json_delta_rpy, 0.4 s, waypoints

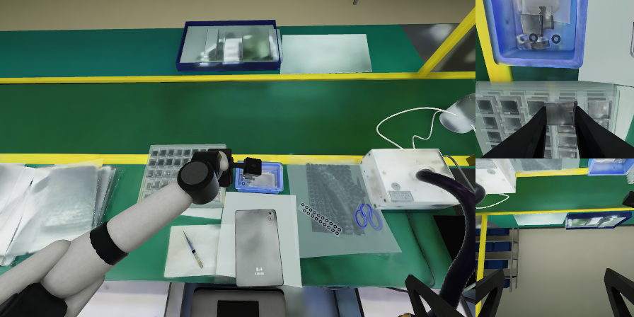R 279 -262 380, 79 -3 -61, 5 100 1, 89. L 535 31 99, 13 -9 -99, -99 3 -13, 25. Camera 298 -26 652, 47 3 -88, 1 -100 -3

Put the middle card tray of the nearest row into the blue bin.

{"left": {"position": {"x": 20.3, "y": -60.8, "z": -8.6}, "rotation": {"roll": -1.6, "pitch": -4.0, "yaw": -0.9}, "grip": 0.24}}
